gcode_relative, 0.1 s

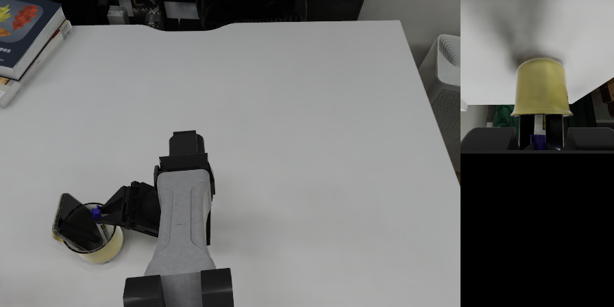R 409 196 133, -1 75 -67, -100 -1 1, 13. Camera 147 -19 771, 52 -1 -86, 0 -100 1

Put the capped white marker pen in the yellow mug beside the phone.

G91 G1 X-0.3 Y0.5 Z-0.3 A0.0 B0.0 C0.0 S0.0
